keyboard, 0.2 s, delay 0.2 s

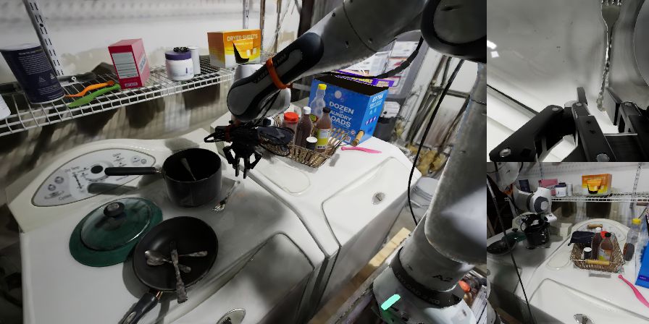R 5 498 632, -4 98 -18, -94 2 34, 25. Camera 557, 1 58 81, 100 -3 0

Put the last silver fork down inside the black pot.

> f3
